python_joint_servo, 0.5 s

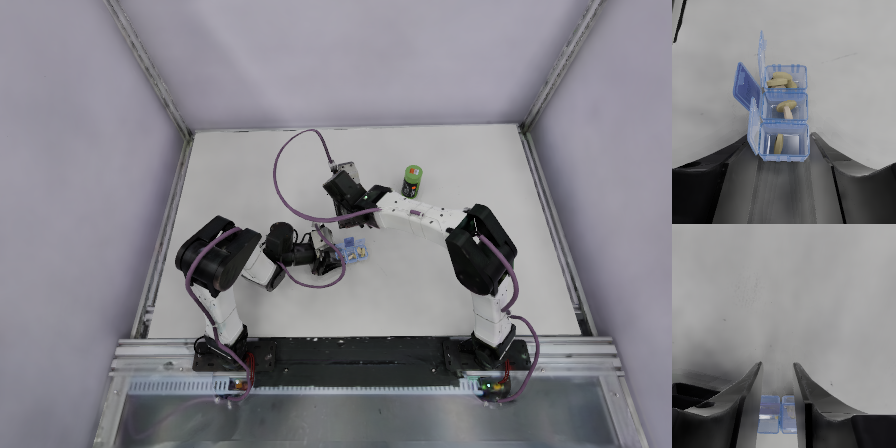R joints 48 113 85 -29 20 27, 349 21 82, 59 16 -79, 25 -97 -1, 24. L joints -26 107 22 61 47 16, 261 44 27, 24 -93 -27, -97 -25 1, 39. Camera -169 19 955, 50 4 -87, 0 -100 -4
right.servo_j([0.837, 1.975, 1.487, -0.500, 0.344, 0.477])
right.gripper.move(0.024)
left.servo_j([-0.460, 1.863, 0.392, 1.073, 0.814, 0.286])
left.gripper.move(0.039)

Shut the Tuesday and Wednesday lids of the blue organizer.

right.servo_j([0.857, 1.994, 1.463, -0.509, 0.360, 0.496])
right.gripper.move(0.023)
left.gripper.move(0.000)
